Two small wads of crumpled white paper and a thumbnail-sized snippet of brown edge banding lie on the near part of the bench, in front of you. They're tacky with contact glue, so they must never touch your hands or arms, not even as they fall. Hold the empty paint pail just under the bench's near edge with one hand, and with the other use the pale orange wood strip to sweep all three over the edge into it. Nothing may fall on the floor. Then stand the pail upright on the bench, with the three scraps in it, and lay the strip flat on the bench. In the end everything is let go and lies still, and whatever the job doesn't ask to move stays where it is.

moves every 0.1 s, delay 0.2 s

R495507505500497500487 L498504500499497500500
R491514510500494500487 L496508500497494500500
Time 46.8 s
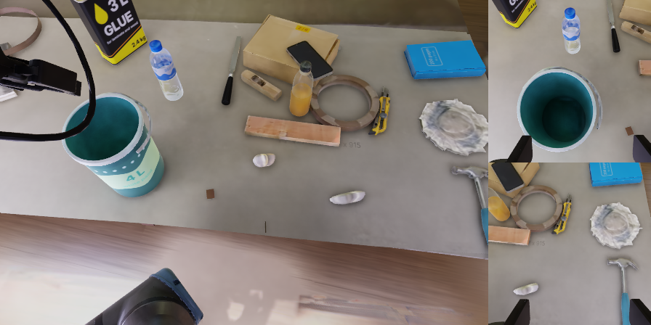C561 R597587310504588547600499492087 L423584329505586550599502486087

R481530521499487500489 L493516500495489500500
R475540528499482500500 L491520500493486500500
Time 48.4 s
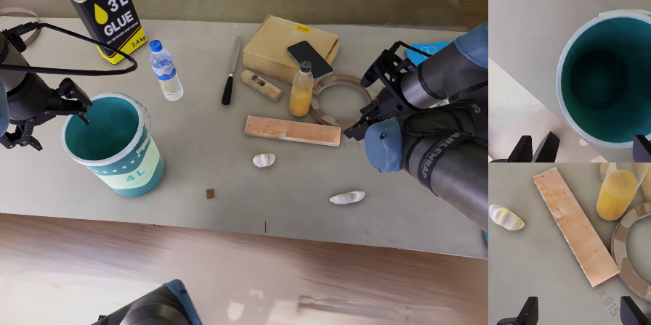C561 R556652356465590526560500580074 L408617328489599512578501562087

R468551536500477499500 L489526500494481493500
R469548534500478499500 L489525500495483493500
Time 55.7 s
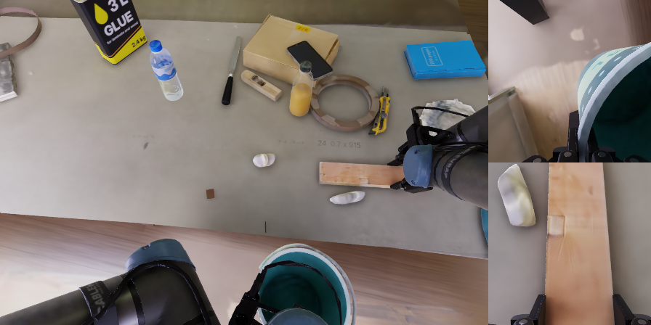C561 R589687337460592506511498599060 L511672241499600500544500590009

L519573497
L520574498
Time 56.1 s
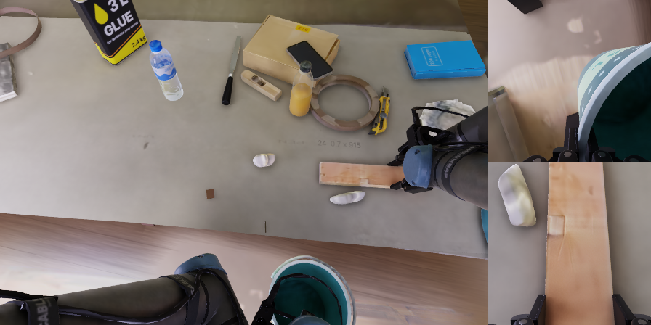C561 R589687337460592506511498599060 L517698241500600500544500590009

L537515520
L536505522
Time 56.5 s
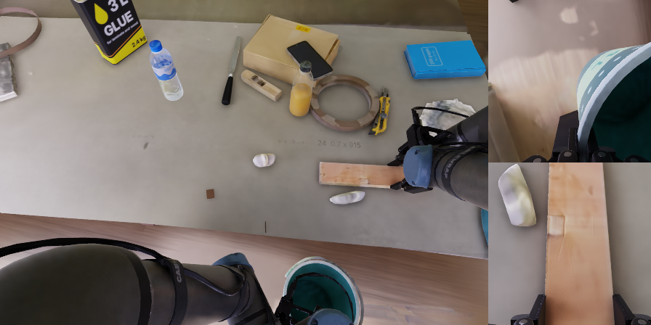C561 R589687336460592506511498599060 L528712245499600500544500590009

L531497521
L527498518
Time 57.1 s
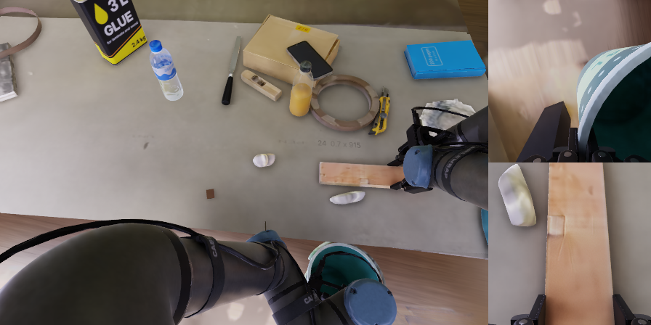C561 R589687336460592506511498599060 L542711255499600500544500590009

R499500492
R499500484
R497500472
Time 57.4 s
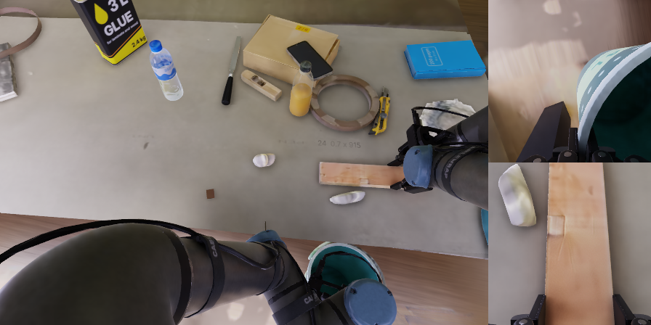C561 R589687336460592506511498599060 L542711255499600500544500590009

R496499467
R496499462
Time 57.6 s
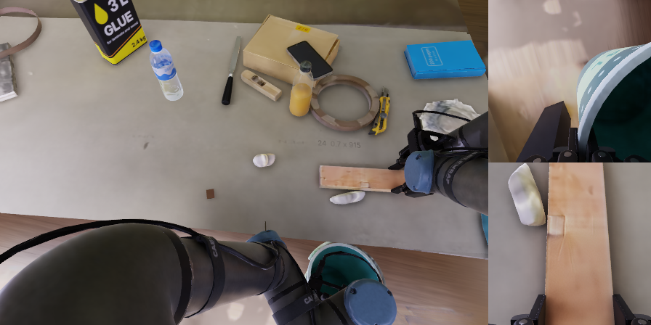C561 R588687333460592506511498599060 L542711255499600500544500590009

R496499463
R496500462
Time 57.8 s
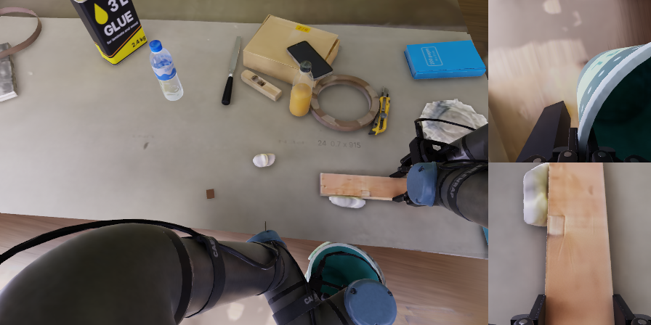C561 R588687326460592506511498599060 L542711255500600500544500590009

R495500462
R495500464
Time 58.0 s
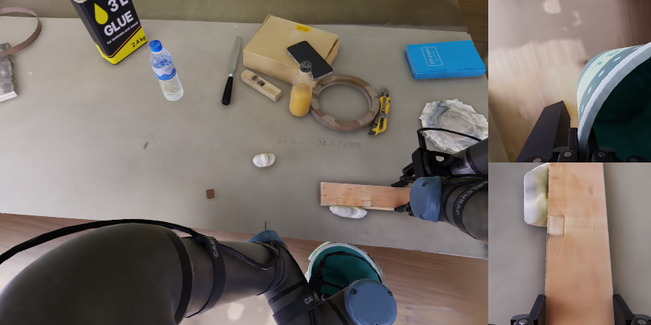C561 R587687319460592506511498599060 L542711255500600500544500590009

R495500466
R496500471
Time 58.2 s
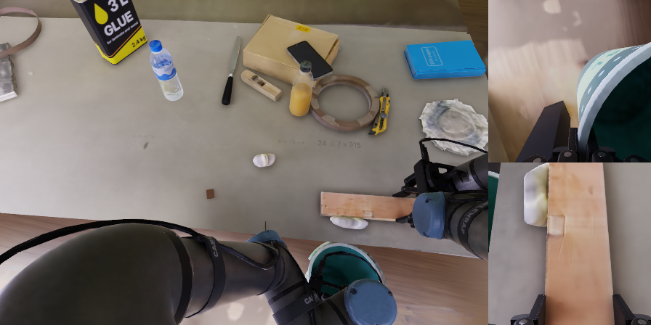C561 R586687312460592506511498599060 L542711255500600500544500590009

R497500474
R497500477
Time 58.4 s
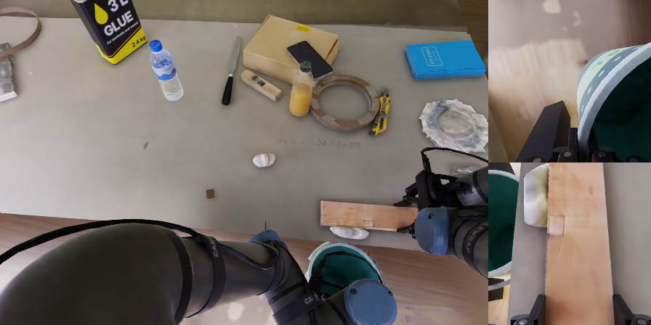C561 R586687306460592506511498599060 L542711255500600500544500590009

R497500476
R497500478
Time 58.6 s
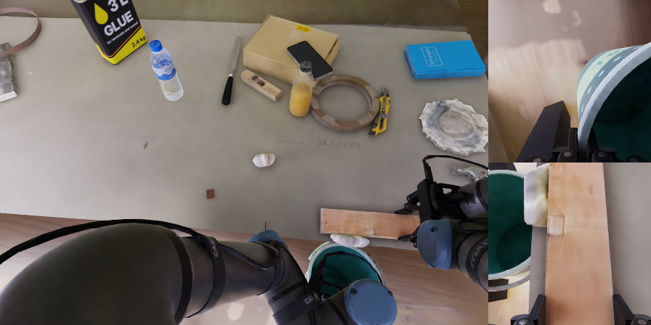C561 R585687301460592506511498599060 L542711255500600500544500590009

R498500480
R499500488
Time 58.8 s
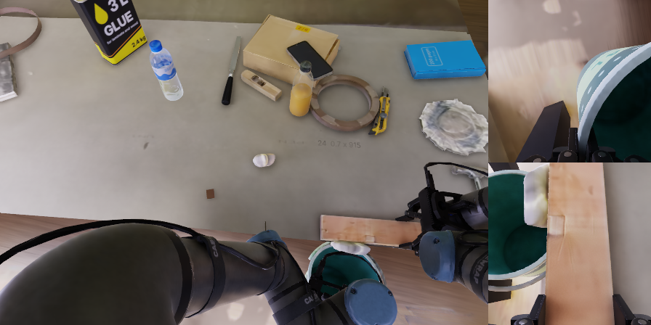C561 R585687297460592506511498599060 L542711255500600500544500590009

R499500495
hold
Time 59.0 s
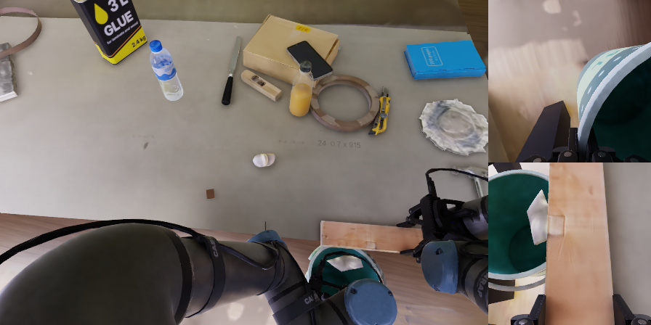C561 R584687294460592506511498599060 L542711255500600500544500590009

hold
hold
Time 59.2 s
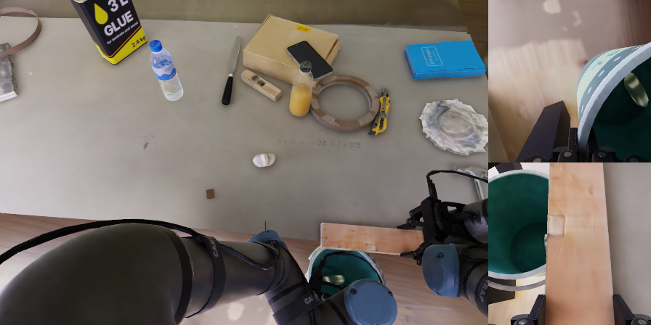C561 R584687293460592506511498599060 L542711255500600500544500590009

hold
R500499510 L491500501500498500491
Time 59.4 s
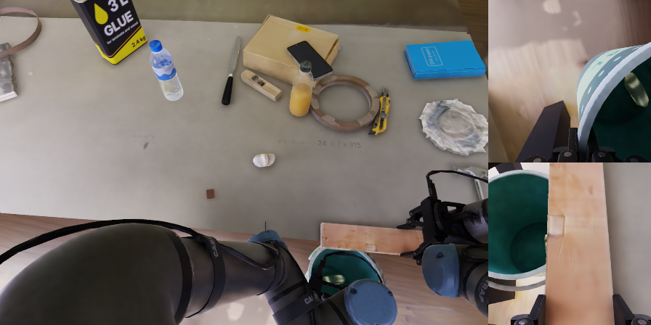C561 R584687293460592506511498599060 L542711255500600500544500590009

R500499520 L482500502500496500491
R501496542 L470499502500493500491
R501495554 L467498503500493500491
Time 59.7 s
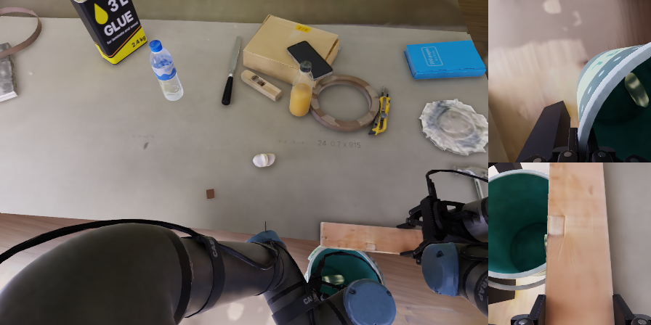C561 R584687295460592506511498599060 L541711255500600500543500590009

R502493568 L464499503500492500491
R502494571 L465499504500493500491
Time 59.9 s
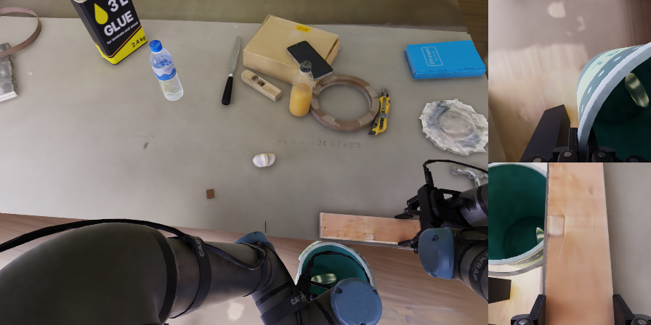C561 R584686302460592506511498599060 L535711255500600500539500592009

R502493574 L464499503500492500491
R502494573 L464499503500493500491
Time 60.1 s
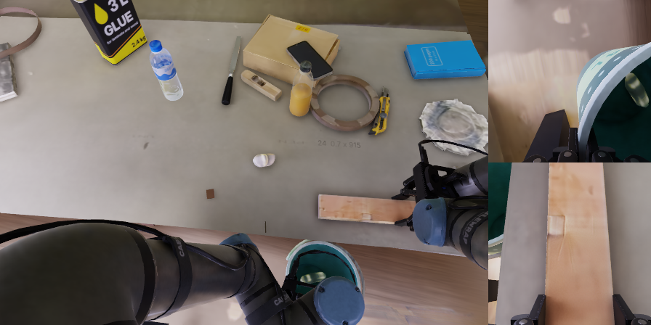C561 R585685315460592506511498599060 L529711256499600500535500594009

R499494573 L464499503500492499491
R496494573 L464499503500493499491
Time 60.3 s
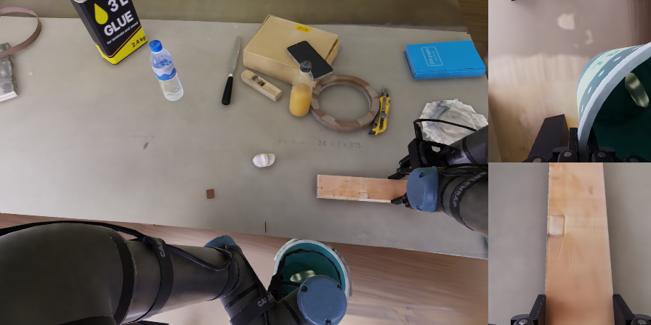C561 R585683328460592506511498599060 L522711256499600500530500595009

R479494567 L464499503500492500491
R465495560 L464500503500493500491
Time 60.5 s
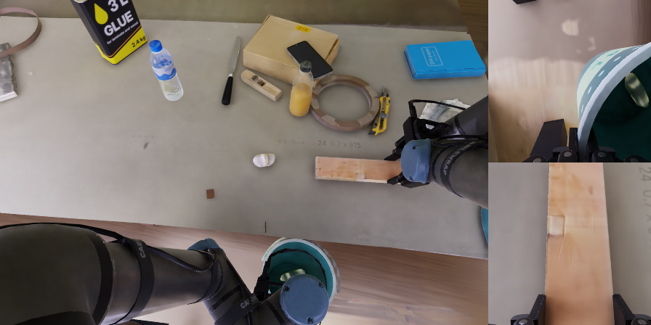C561 R585682342460592506511498599060 L516711257500600500526500597009

R445498544 L464499503500492500491
R437499532 L464499503500493500491
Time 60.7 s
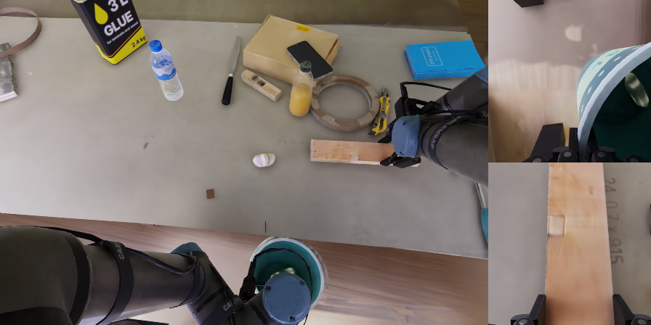C561 R581681354460592506511498599060 L509711257500600499521501598009

R429501522 L469499502500493500491
R429500521 L473500502501495500491
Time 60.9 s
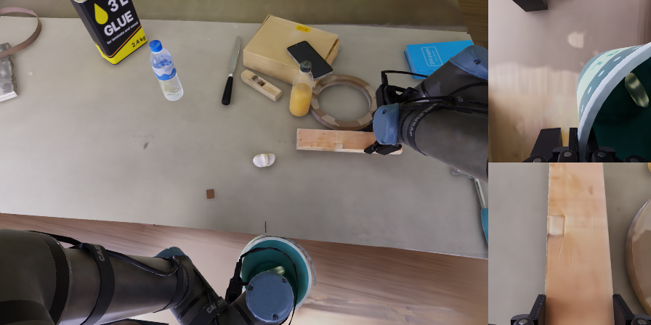C561 R571681362460592506511498599060 L503711258500600499516501599009

R434505515 L484500501501497500491
R440508511 L493499501
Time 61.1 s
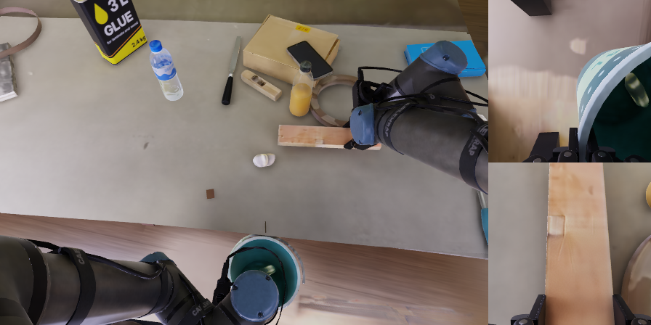C561 R558681366460592506511498599060 L497711258500600499512501599009

R463516500
R482520494
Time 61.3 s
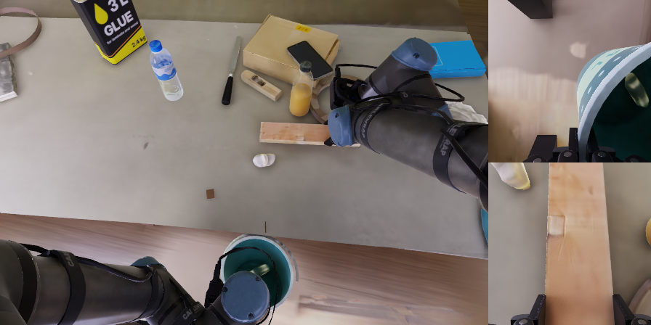C561 R546681368460592506511498599060 L495711258500600500510500599009

R498516483
R498507479
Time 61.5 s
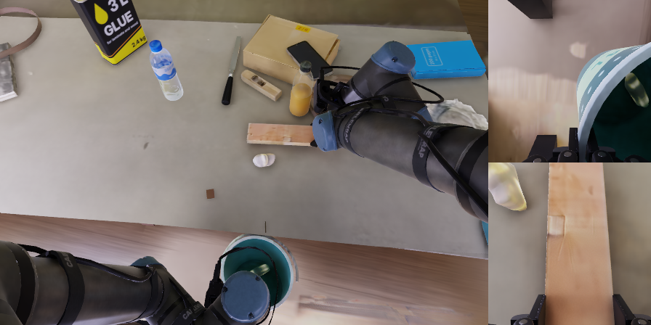C561 R540684368460592506511498599060 L495710258500600500510500599009

R497500470499500499490
R496499465
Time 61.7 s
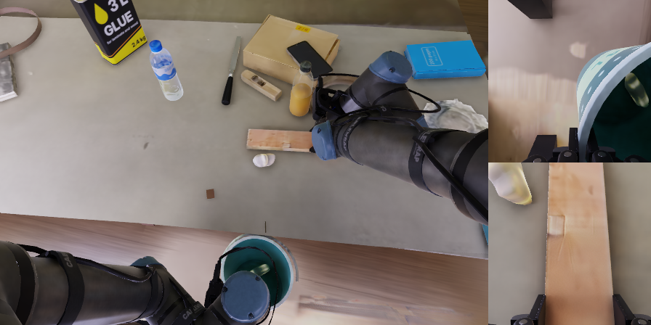C561 R539687365460592506511498599060 L495710258500600500510500599009

R495499460
R496499460
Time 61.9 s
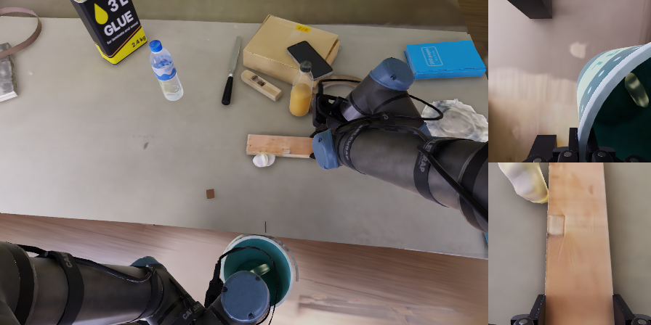C561 R539687360461592505511499599060 L495710258500600500510500599009

R495499460
R496499461
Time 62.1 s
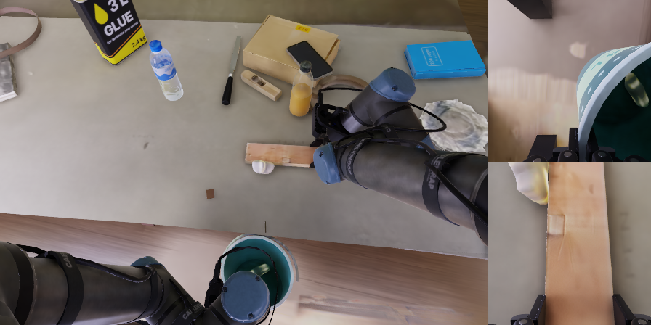C561 R538687352461592505511499599060 L495710258500600500510500599009

R495499460
R496499461
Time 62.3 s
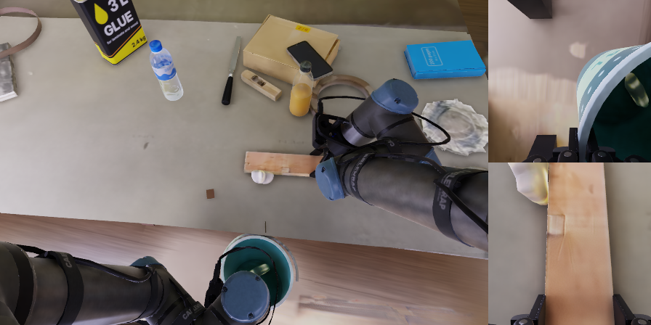C561 R537687345461592505511499599060 L495710258500600500510500599009

R495499460
R496499461
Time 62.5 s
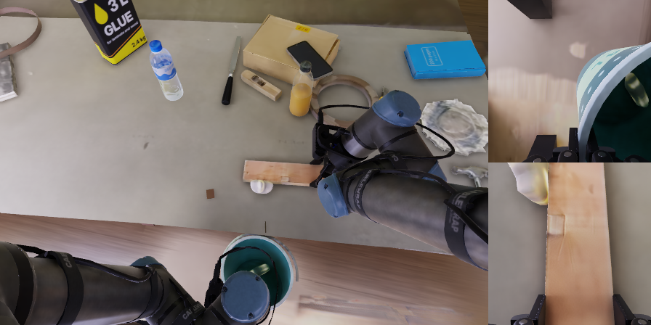C561 R537687337461592505511499599060 L495710258500600500510500599009

R495499460
R496499460
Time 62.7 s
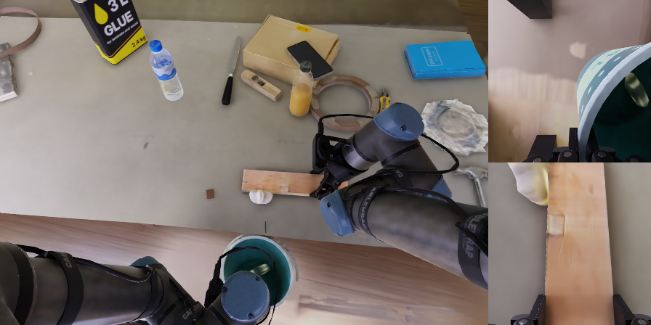C561 R536687330461592505511499599060 L495710258500600500510500599009

R495499461
R496499462
